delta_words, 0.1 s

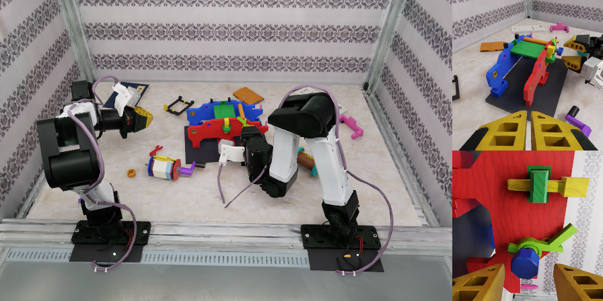R 67 728 841, -12 6 99, -1 -100 6, 37. L -221 632 806, 83 29 47, 49 0 -87, 0. Camera 820, 0 69 73, 100 0 0

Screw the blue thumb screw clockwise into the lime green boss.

R left 1 down 2 away 8 tipnear 1 cw 1 tipright 3 close 1 L right 0
